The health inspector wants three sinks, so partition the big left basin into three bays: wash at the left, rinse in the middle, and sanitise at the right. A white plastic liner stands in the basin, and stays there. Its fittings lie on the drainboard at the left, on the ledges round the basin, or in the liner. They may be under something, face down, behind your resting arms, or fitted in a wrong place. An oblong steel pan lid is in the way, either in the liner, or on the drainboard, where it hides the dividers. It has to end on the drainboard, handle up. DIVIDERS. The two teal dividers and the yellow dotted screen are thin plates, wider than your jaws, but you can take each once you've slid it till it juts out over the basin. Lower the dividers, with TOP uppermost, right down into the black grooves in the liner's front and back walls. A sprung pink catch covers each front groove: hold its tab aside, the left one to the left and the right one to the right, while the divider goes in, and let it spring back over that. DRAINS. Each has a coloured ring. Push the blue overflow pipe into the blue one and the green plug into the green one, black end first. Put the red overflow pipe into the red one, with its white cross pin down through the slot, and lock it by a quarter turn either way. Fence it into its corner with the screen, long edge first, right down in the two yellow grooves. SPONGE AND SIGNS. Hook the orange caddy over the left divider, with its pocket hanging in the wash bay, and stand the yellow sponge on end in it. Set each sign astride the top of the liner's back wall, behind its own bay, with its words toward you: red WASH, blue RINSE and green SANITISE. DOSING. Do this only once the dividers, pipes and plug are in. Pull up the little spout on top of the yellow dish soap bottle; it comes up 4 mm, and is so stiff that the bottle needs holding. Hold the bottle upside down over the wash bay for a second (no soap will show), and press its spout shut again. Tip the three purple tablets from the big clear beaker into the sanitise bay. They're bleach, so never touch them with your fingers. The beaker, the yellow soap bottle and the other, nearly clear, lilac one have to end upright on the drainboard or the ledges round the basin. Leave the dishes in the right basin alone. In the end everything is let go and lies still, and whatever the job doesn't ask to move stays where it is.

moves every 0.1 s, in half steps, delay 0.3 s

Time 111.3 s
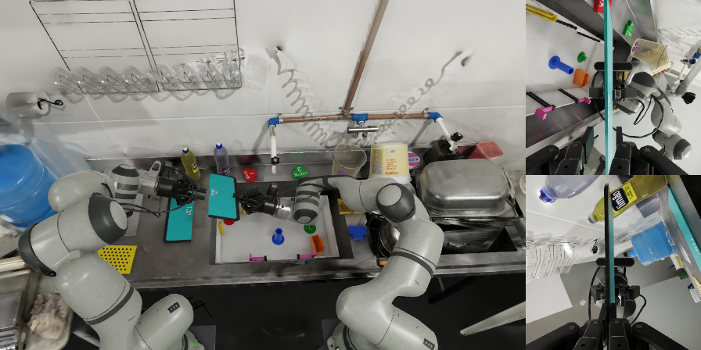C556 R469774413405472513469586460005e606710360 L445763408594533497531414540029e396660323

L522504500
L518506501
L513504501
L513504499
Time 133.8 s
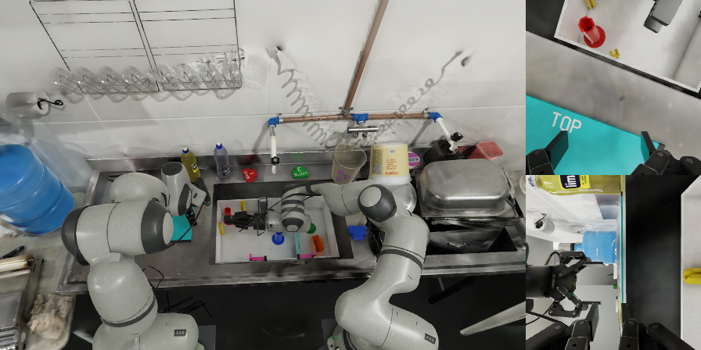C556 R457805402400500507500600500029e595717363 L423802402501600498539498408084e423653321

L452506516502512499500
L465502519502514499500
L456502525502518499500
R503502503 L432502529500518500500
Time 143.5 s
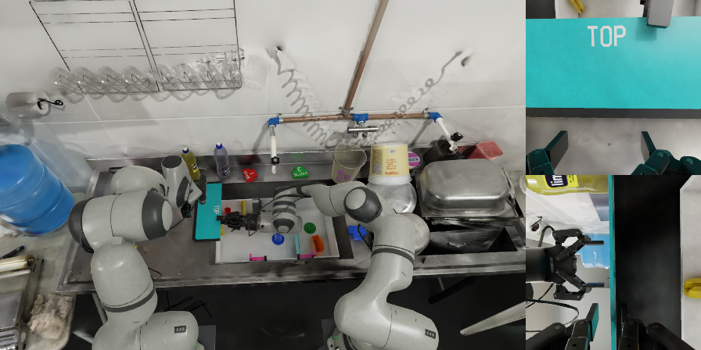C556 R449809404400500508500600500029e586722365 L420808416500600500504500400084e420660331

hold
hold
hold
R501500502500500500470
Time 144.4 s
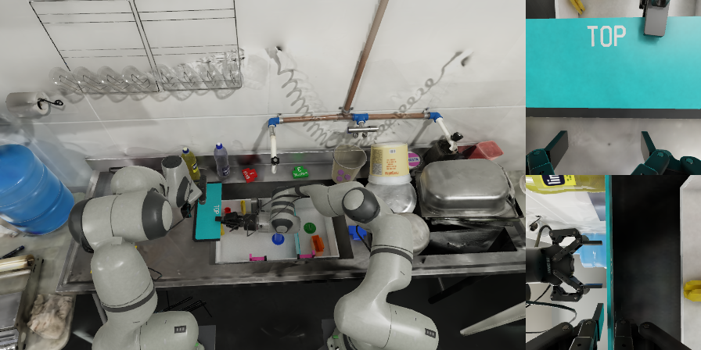C556 R448810404400500508500600500012e585723365 L420808416500600500504500400084e420660331

R500500500500500500494
R500500500500500500494
R509472492 L500500500500502500460
R517444484 L500500500500502500460
R518450486 L500500500500500500460
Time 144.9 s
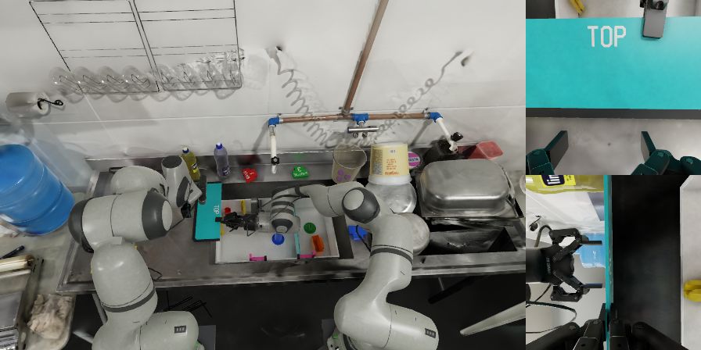C556 R448810404400500508500600500005e585722365 L420808416500600500504500400084e420660331

R532464484495500498494 L500500500500500500460
R543474478490500498494 L500500500500500500460
R553462471490500496494 L500500500500500500460
R560456477494500485494 L500500500500500500460
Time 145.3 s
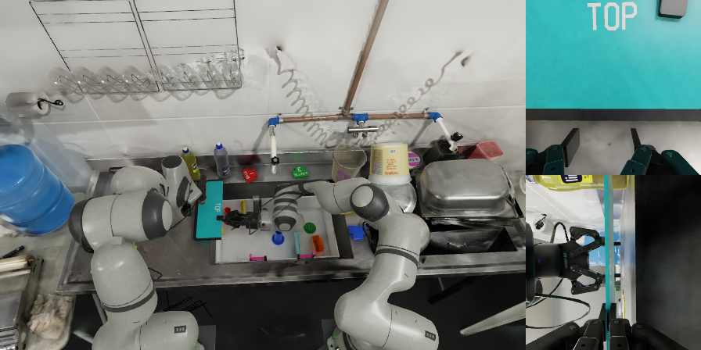C556 R451802402400501508501600499005e590715364 L420808416500600500503500400056e420660331

R557462476498498475494 L500500500500500500468
R543468478498498475494 L500500500500500500478
R542464482499496472494 L500500500500500500488
R546470480501496467494
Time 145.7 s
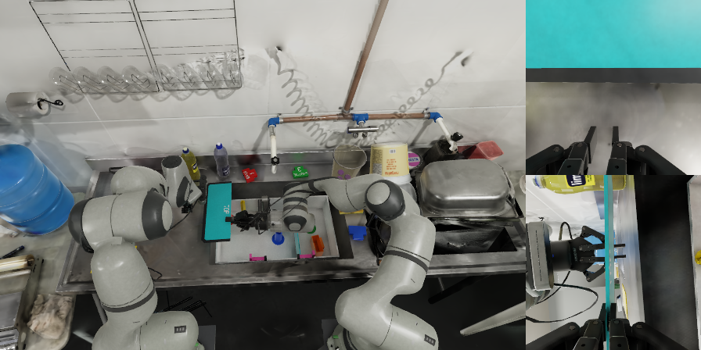C556 R462796397401509508509599493005e597703360 L420808416500600500503500400017e420660331

R551466483503496462494
R545464483503496462494e455382430
R538478486503496462494e445402432
R536484487504496464494
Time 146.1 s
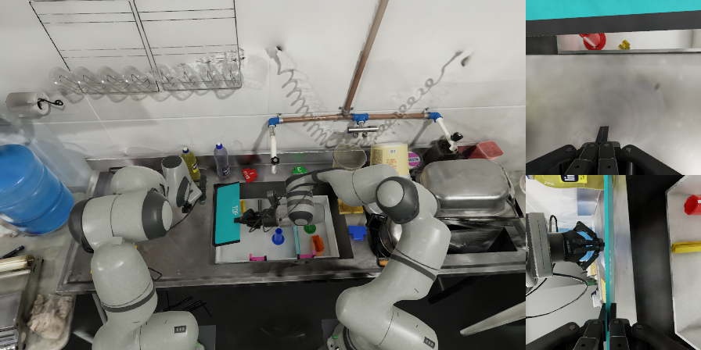C556 R472790393406532506532595495005e596682352 L420808416500600500503500400000e420660331

R527492493502498469494 L522496480497494493500
R523496497501498476494 L544490460492488486500
R517500499501498478494 L555486446490488482500
R513500499502500484494 L536488467495492489500
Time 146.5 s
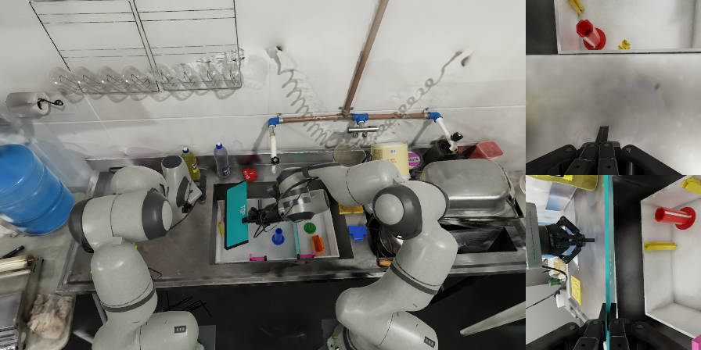C556 R481786390420560505560580499005e586661337 L421808415501600500505500400000e420660330

R510500498502500484494 L536494467495492489500
R515504500500500480494 L546494459494488485500
R518506501501498476494 L557488450490488482500
R508500499501498482494 L534488468495492487500
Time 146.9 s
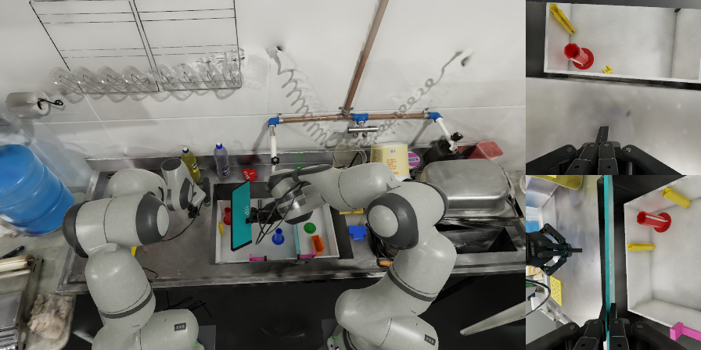C556 R484786390428570505570572501005e580656331 L430806407511599495513494401000e419656326

R509504501501500482494 L536494472495492487500
R515508505502500480494 L549500462491490484500
R516510502502500475494 L562498452490488481500
R506502499501500482494 L540494472495492487500
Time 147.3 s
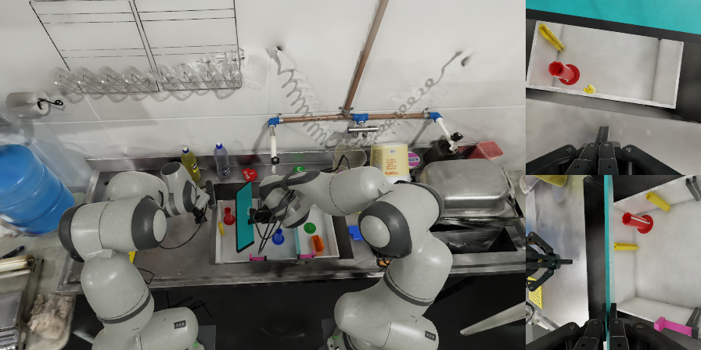C556 R486787390438578506579562502005e574653327 L438804399520598492519488403000e419654323

R510504502501500482494 L537500475495492487500
R516508506502500480494 L551506467492490482500
R516510502502500473494 L568508460491488478500
R508504499501502482494 L540504477495492487500
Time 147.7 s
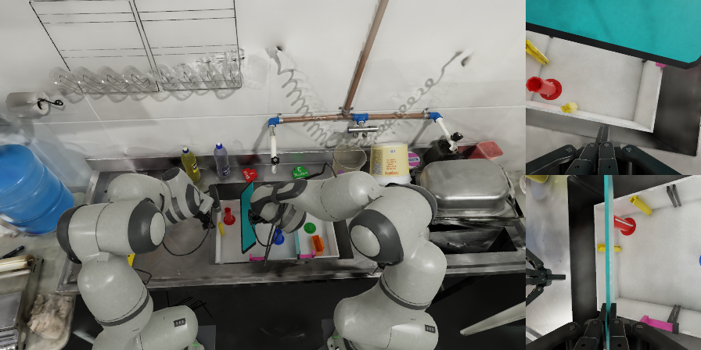C556 R489789390450586507587550503005e568651324 L448804392531594488525480405000e419653322

R512502502501502482494 L538506482496494486500
R520508507502500480494 L553512475492490482500
R517508504504500472494 L566518466491488478500
R505502502502500484494 L539510484496494486500
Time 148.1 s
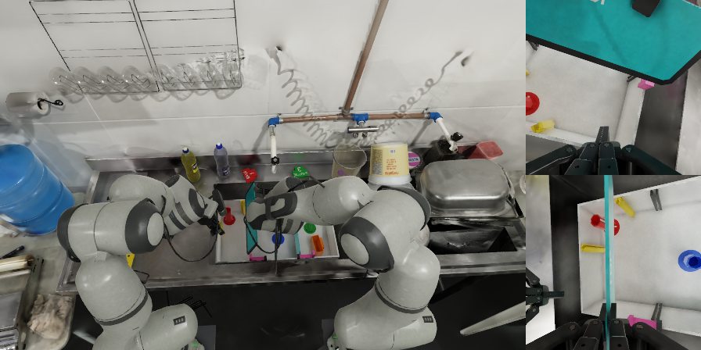C556 R492791390464593508593536503005e563651320 L459805385543589485529471409000e418654323

R510502504501502482494 L539506485498492486500
R518504507501502478494 L551510476494488481500
R517506504504500472494 L564518466492488477500
R510520504503500477494 L559522475495488478500
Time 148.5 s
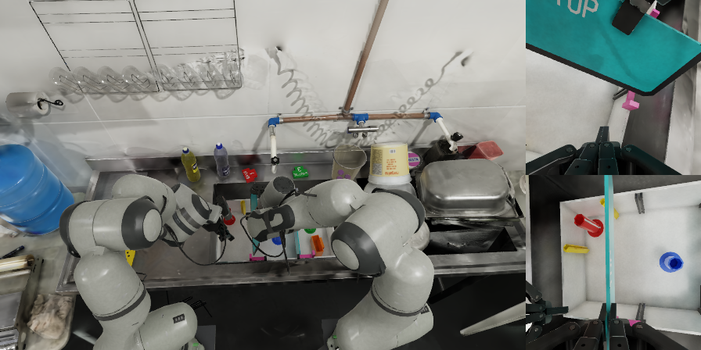C556 R494793390478597509598522504005e558651318 L469808380555582485532463413000e415657327

R515534509502502480494 L556516478497486477500
R510538509504502483494 L550516481498486479500
R502520506502500490494 L529510487499492487500
R502502504 L525508492501494491500
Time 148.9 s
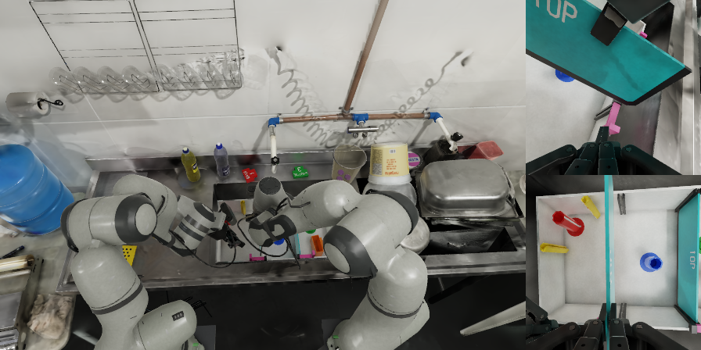C556 R497796390494599510600506505005e555651318 L481811374567572486532454418000e412661331

R502498506 L527506493500494489500
R502500504 L528510490500494489500
L519510494499494492500
L514504498499494494500
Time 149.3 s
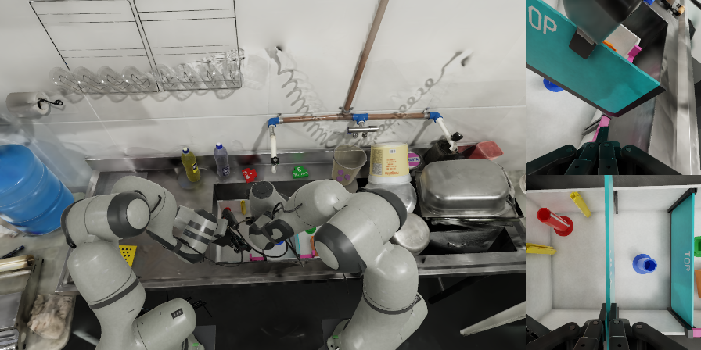C556 R498801391499599512600500505005e551654321 L489813370576565489533449420000e406667335

R500498504 L516504496500496496500
R500500504 L514506496500496496500
L514504496499496494500
L514504496501496493500
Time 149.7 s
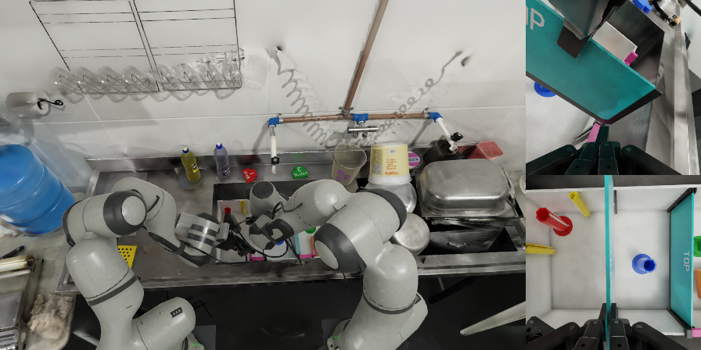C556 R498801391500599511600500505005e551654321 L492815368579561491533447422000e402672338

L510504498
L505502502e506502504
L503500503e512496502
hold
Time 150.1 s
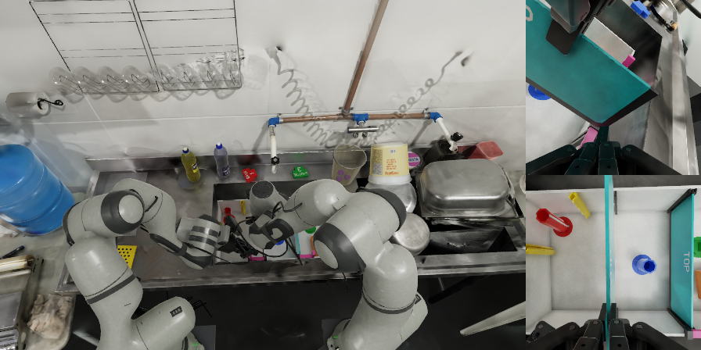C556 R498801391500599512600500505005e551654321 L494815367581558493533445423000e401674339

hold
hold
hold
hold
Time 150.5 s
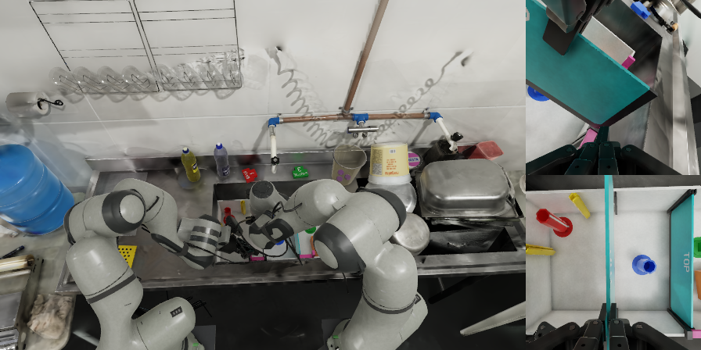C556 R498801391500599512600500505005e551654321 L495816367581558493533446423000e401674340

hold
hold
hold
hold
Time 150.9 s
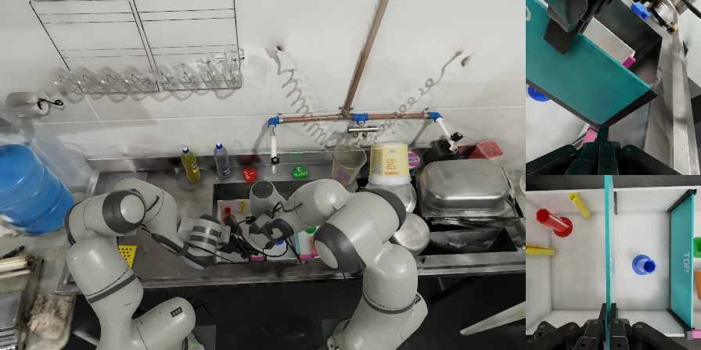C556 R498801391500599512600500505005e551654321 L495816367581558494533446423000e401675340

R500502500 L500514500
R500502500503500501494 L500528500
R500504500 L498538501
R500504500503500501494 L499538503
L490520502
R499502503504500500494 L482506499
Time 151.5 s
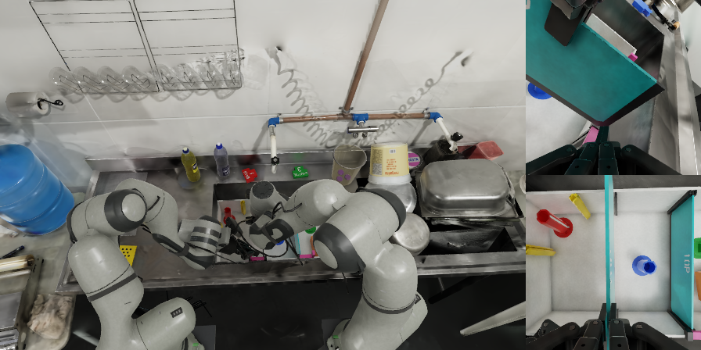C556 R498802391499599513600500505005e551654321 L495820367581558493533445423000e401678342

L473496498
R500504500 L466498497
R502502504503500501494 L471500497
R500502504 L477500497
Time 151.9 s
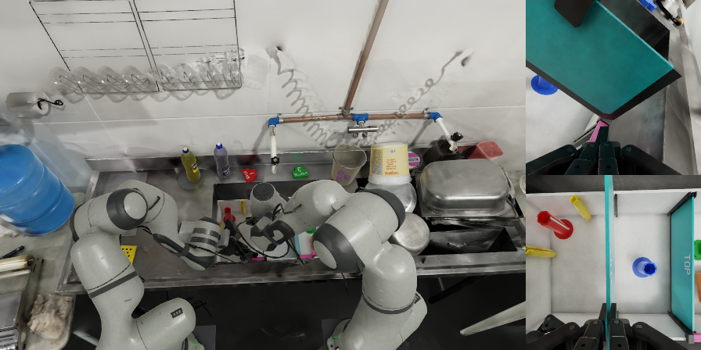C556 R498802391499599514600500505005e551654321 L493823368581558494533446423000e400681343

R498516501 L486500497
R500526500504500498494 L490500498
R499530503 L492502497
R498524501 L492504497
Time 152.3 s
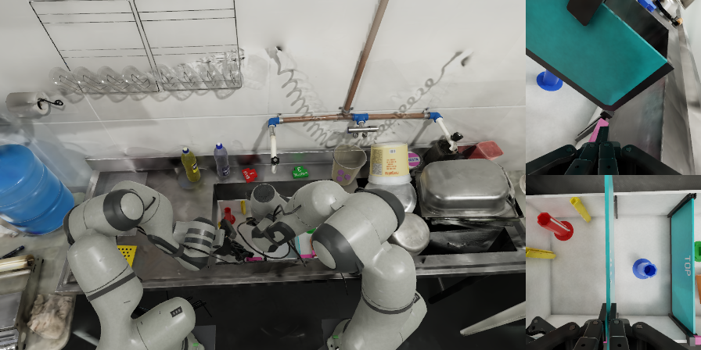C556 R498803392499599515600501505005e550655321 L489822368582557494532446423000e398679342

R498520501 L492504497
R499522503 L492504497
R498516496 L495504498
R499508487 L495504498
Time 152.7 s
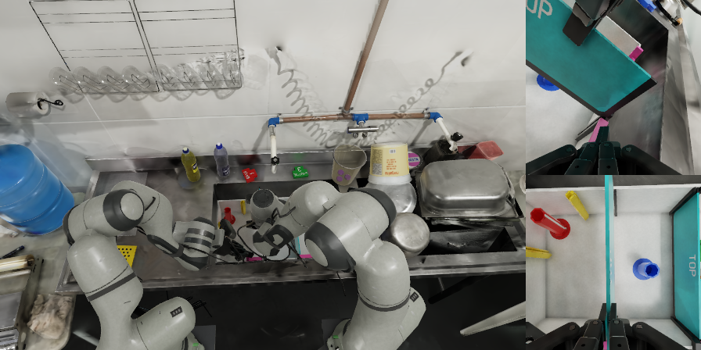C556 R498809391499599516600500505005e547658324 L489822368582557494532446423000e398679342

R501498491 L495504498
R501500493 L495504498
R501504497498500501494 L495504498
R502508499496500500494 L495504498
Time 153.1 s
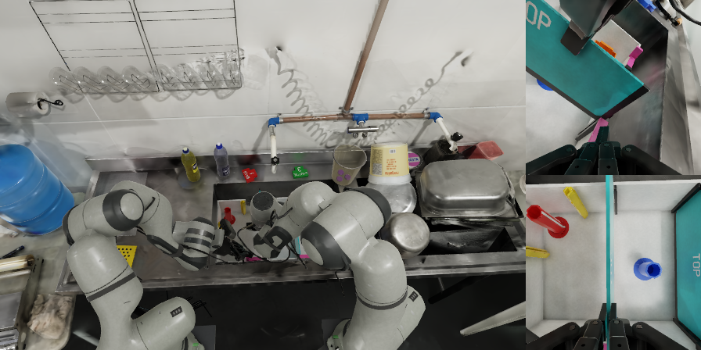C556 R498811391499599517600500505005e546659325 L489822368582557494532445423000e398679342

R501512502 L495504498
R497512503494500501494 L495504498
R498510505 L495504498
R501508506 L495504498
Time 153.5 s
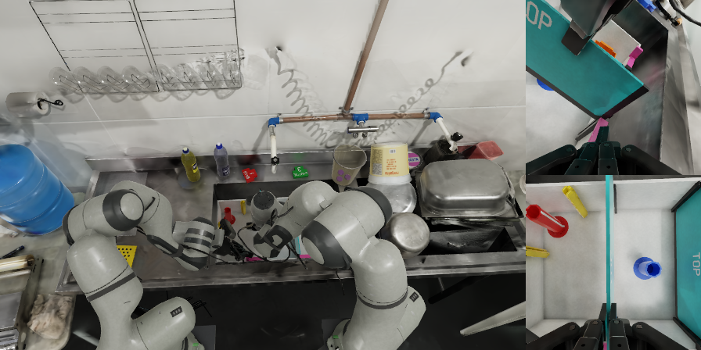C556 R498811391499599515600500505005e546659325 L489822368582557494532445423000e398679342

R498504501 L495504498
L495504498
L495504498
L495504498
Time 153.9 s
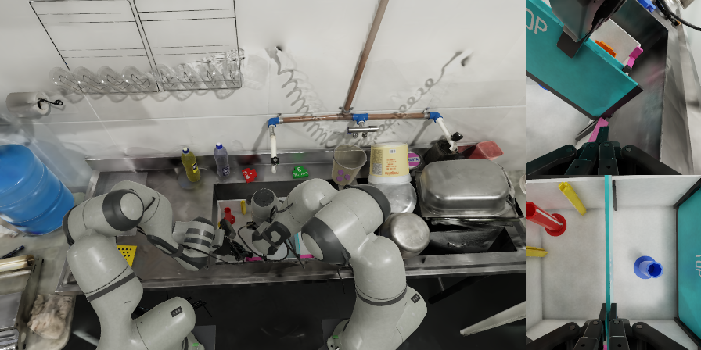C556 R498813392499599513600500504005e546661328 L489822368582557494532445423000e398679342

L495504498
L495504498
L495504498
L495504498
L495504498
L495504498
L495504498
L495504498
L495504498
R500522500 L495504498
R500544500 L495504498
R501560502 L495504498
R501558502 L495504498
R501550502 L495504498
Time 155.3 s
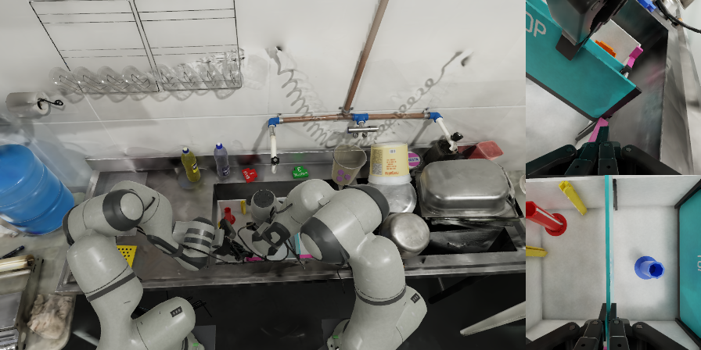C556 R498817391499599513600501505005e544663329 L489822368582557494532445423000e398679342

R499548503 L495504498
R501534502 L495504498
R501528502 L495504498
R501524502 L495504498
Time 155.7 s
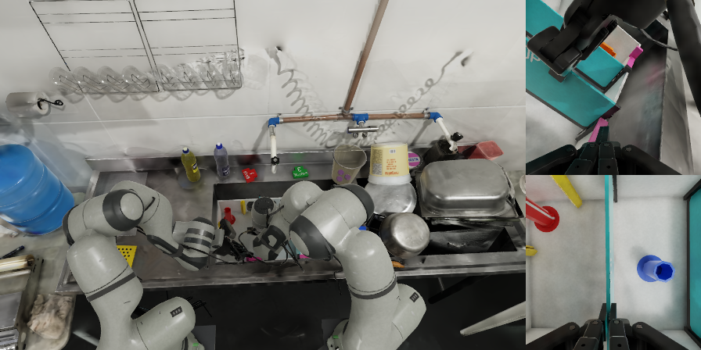C556 R498827392499599513600501505005e540669333 L489822368582557494532445423000e398679342

R501530502 L495504498
R501528502 L495504498
R501514502 L495504498
R501510502 L495504498
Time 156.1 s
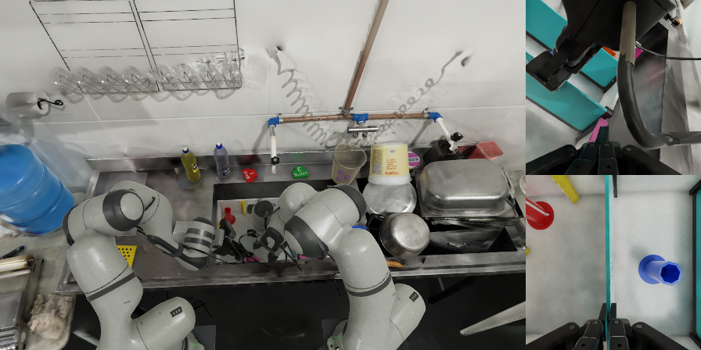C556 R498832392499599513600501505005e537673336 L489822368582557494532445423000e398679342

R503514501 L495504498
R501518502 L495504498
R501518502 L495504498
R501516502 L495504498
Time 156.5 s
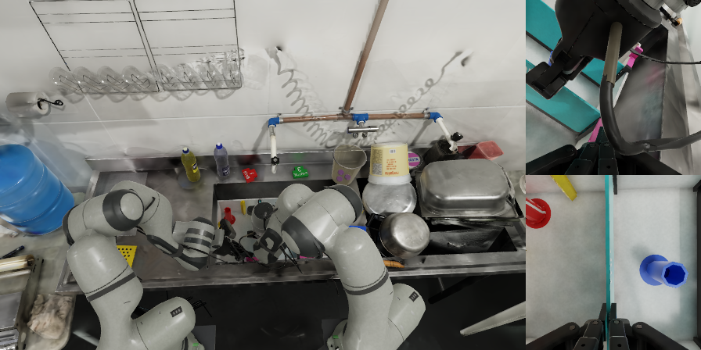C556 R498835392499599513600501505005e536676337 L489822368582557494532445423000e398679342

R503510501 L495504498
R502508499 L495504498
R502508499 L495504498
R502508499 L495504498
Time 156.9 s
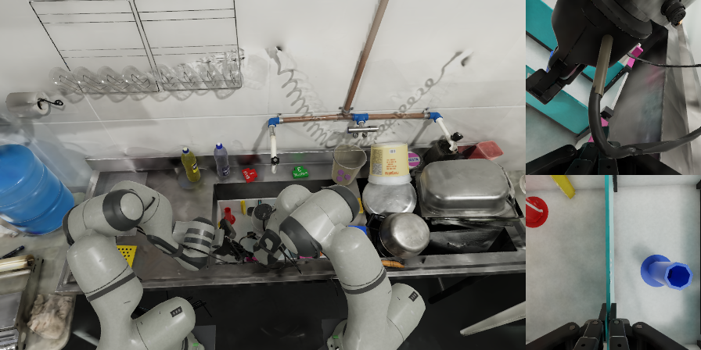C556 R498837392499599513600501505005e535678338 L489822368582557494532445423000e398679342

R502508499 L495504498
R502508499 L495504498
R502508499 L495504498
R502508499 L495504498
R502508499 L495504498
R502508499 L495504498
R502508499 L495504498
R502508499 L495504498
R502508499 L495504498
R502504499497500499514 L504504498
R502500499497500499514 L513502499
R502502499497500499514 L522502500
R502500499500500500505 L526502500
L524500501
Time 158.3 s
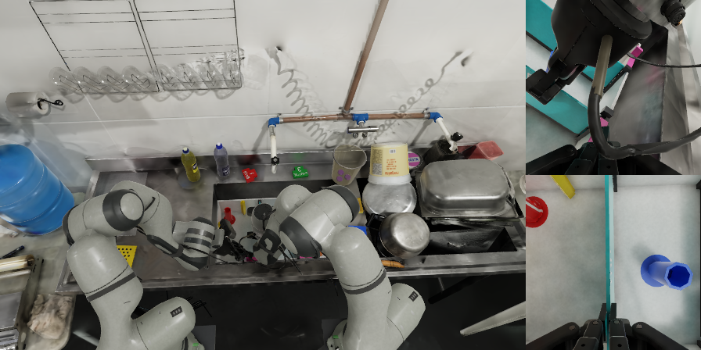C556 R498837392499599513600501504010e535678338 L489822367582558494532446423000e398679342

L522496501
L516494502
L512488503
L506484504
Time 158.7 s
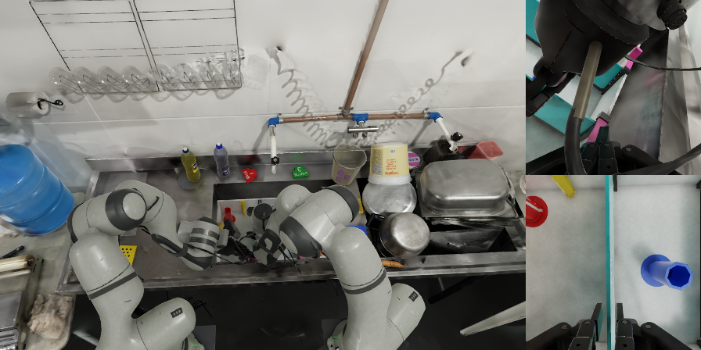C556 R498837392499599513600501505019e535678338 L493822367581558493533446423000e400679343

L506478504
L507476501
L508478499
L508480499
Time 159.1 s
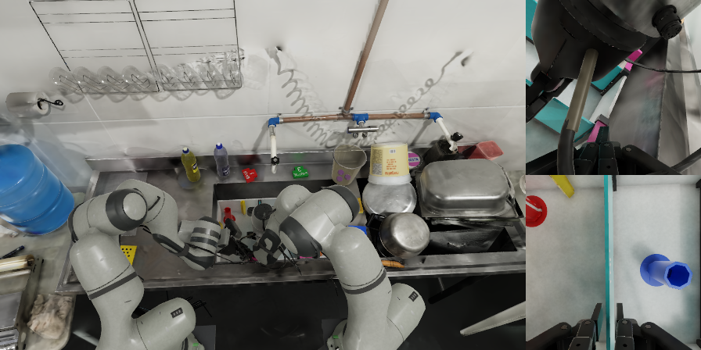C556 R498838392499599513600501504019e535678338 L493821368581559493533446423000e401679342

L507486501
L507492501
L507494501
L507494501
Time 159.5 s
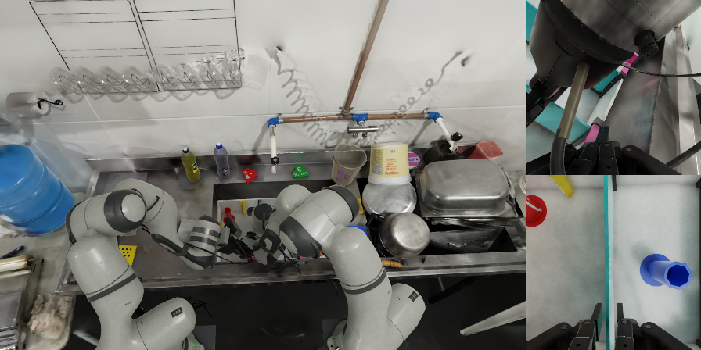C556 R498838392499599513600500504019e535678338 L493818367581559494533446423000e401676341

L507494501
L509494501
L505496502
L503498501
hold
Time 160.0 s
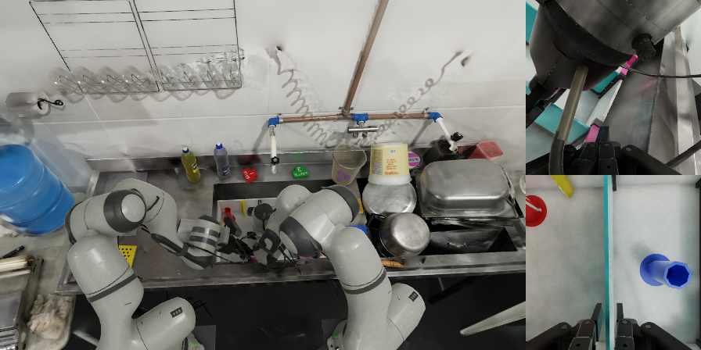C556 R498838392499599513600500504019e535678338 L494817367581558493533446423000e401675340

hold
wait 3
R502460495498500501510 L487462499500500500540
R503420488497500499510 L471424497500500500540
R518398475484504503507 L437408485504502505540
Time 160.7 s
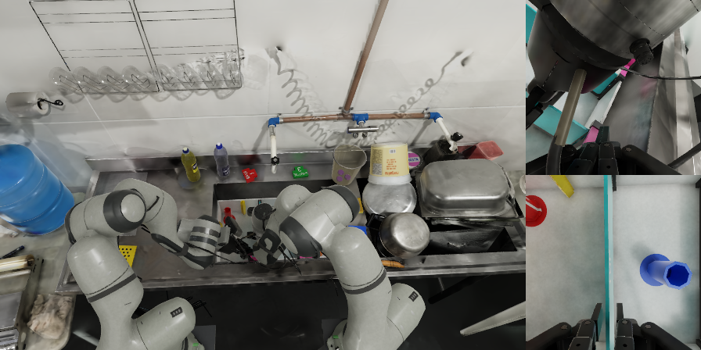C556 R498838392499599513600500504019e536676337 L494817368581558494533446423000e401674339

R529410466469510504500 L417422474507506510540
R538426473463510509500 L408436472507508510540
R536428476463508511500 L406438477507508510540
R515446474472506516500 L416456481505508511540
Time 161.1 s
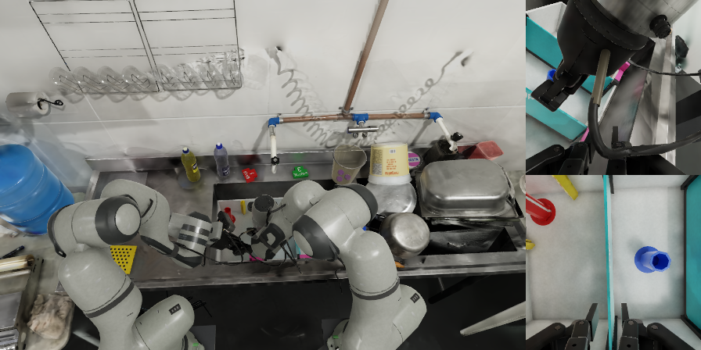C556 R501820387498600502600502500029e546664332 L483802366579561495534450420030e407658323

R506464484482504519500 L430472484501508513535
R508476488485504521500 L438480492500508511526
R507482491490502513500 L454486494501506506516
R504482498494500516500 L451488492501506506507
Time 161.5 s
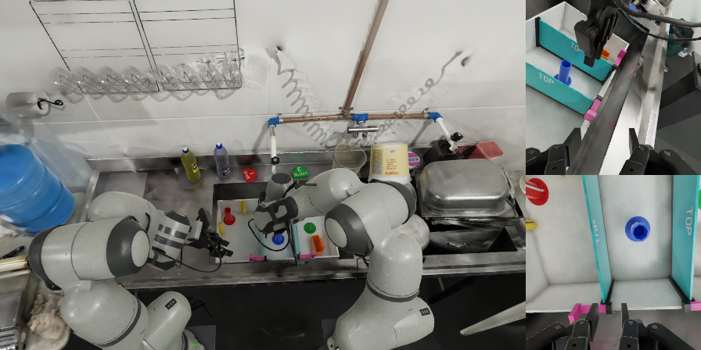C556 R507808383490598483599510494029e560657330 L467793363574567494533456416063e416646306

R494488496495500519500 L441492495500508511500
R501488497493502525500 L424486495501510513500
R505492502496502517500 L450488495499508509500
R496494502499500518500 L454492498499506509500
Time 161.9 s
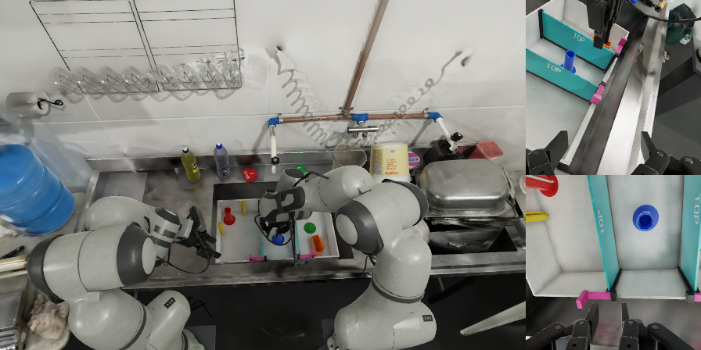C556 R508805381478594476597521492029e566656330 L456790362569571491531459414084e420644301

R489498500499500522500 L443494498501508513500
R495498504498502525500 L421492499499510513500
R501500506499502518500 L448494496499508507500
R490498507501500517500e531512517 L452498499499506509500
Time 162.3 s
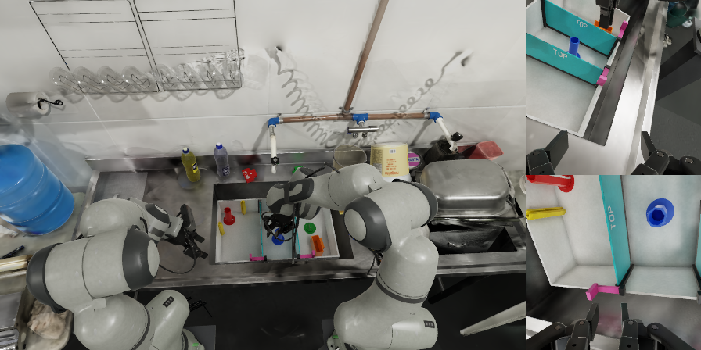C556 R508803381464590474593535491029e571656331 L444788362563577488529463412084e422643298

R483498507500500522500 L443500498501508513500
R489500511500502526500 L424498500500510515500
R496502510501502517500 L448496500499508509500
R485498511503502516500 L452500499499506509500
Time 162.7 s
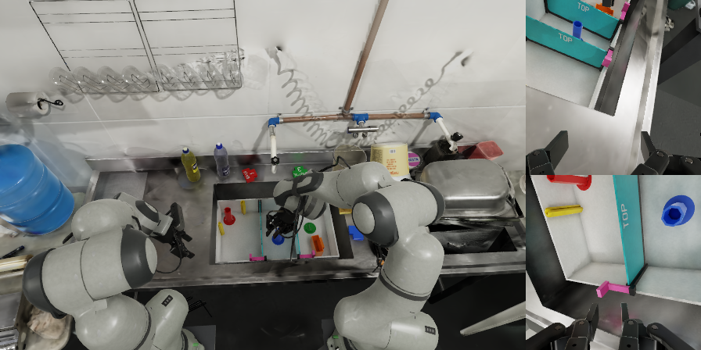C556 R506802382450582473586550491029e577658334 L430788362555582485527466410084e421643297

R474498511502502521500 L441504499500508511500
R477500518503506527500 L422506501502510514500
R491504515502504519500 L448504500501506508500
R483500516503504516500 L452506501501506508500
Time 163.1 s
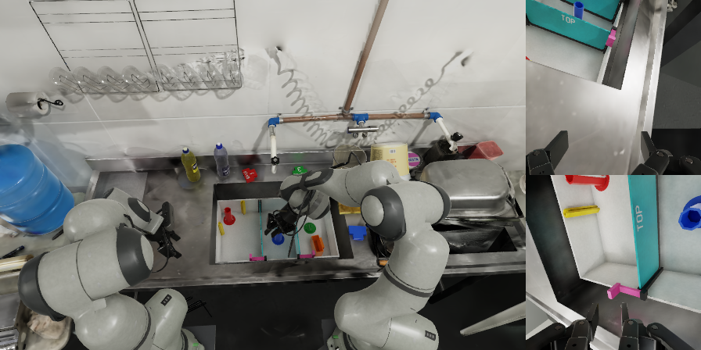C556 R504802383440576474580560490029e583661337 L419788362549586483524468408084e419643297

R468496518503502518500 L441508499503508512500
R464500524504506524500 L425510502502508514500
R482504519503504518500 L450510500501506508500
R478502520505506517500 L451510503502506510500
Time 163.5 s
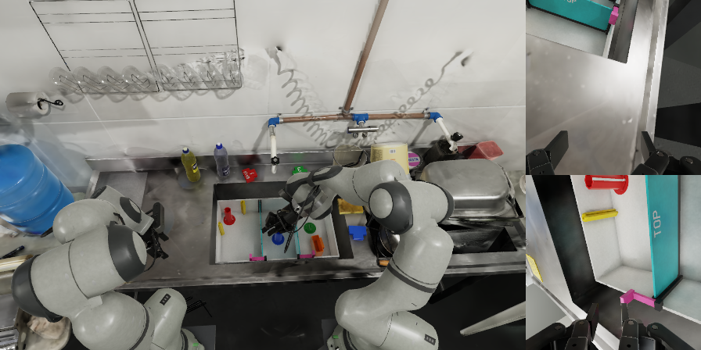C556 R501802385429567477570571489029e589666342 L407789362541589482521472406084e416643297

R463498526506506519500 L440514502504508514500
R456504530506508524500 L425516502504508514500
R475508524503506516500 L451514501501506508500
R474502526504506516500 L451512503503506507500
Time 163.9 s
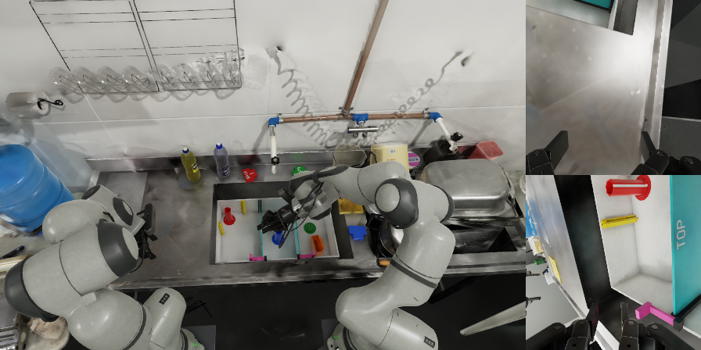C556 R495802389419556481559580490029e595673347 L395791362533593482518475405084e412644298

R459496531508508518500 L442512501505508511500
R448504535508510523500 L424516500505508513500
R469510524504508516500 L450512500503504507500
R471502530504508516500 L453510502503504507500
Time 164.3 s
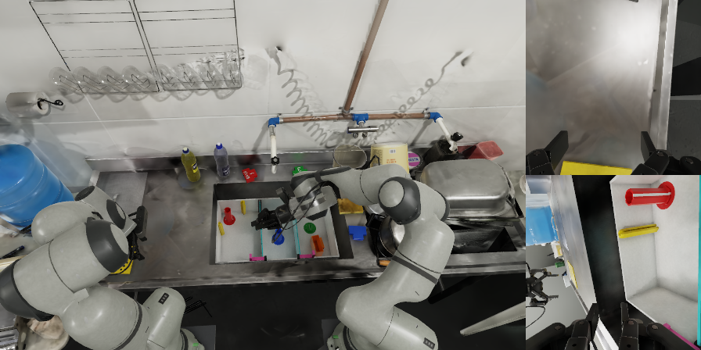C556 R488802393412545486547588490029e600683352 L383794363526595483515479403084e407646299

R458496535505508517500 L442508501505508511500
R447506538507510521500e499572524 L423514498505508511500e481510510
R465512526504508516500 L449512498503506507500
R466504527504508516500 L453508502505506507500
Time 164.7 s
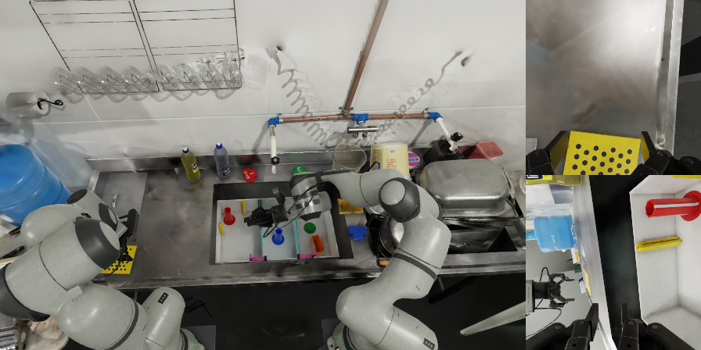C556 R480803398406534492534594491029e603694356 L371796363519597486512483402084e402647300

R460498534508508518500 L442506503506506508500
R449506539508510523500 L422512496508506508500
R465512526504506514500 L447512499505506507500
R467504529504506514500 L453508502505506507500
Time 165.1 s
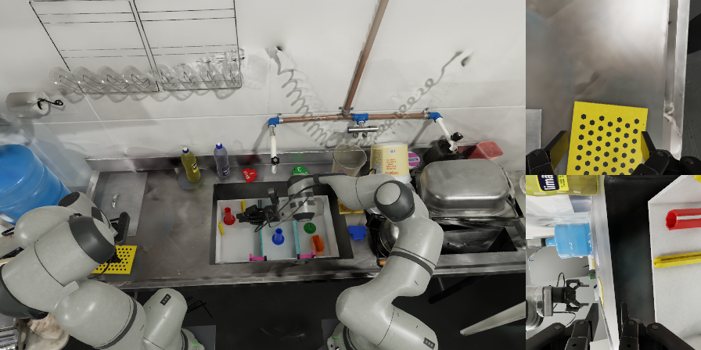C556 R471803404402521499521597494029e603706360 L359798363513599489508488401084e399649301

R461496536507508517500 L442504501506506508500
R450506536507510521500 L427508496508506508500
R465514526504508516500 L448510496504506505500
R488502518501504506500e478504505 L463506500504504505500
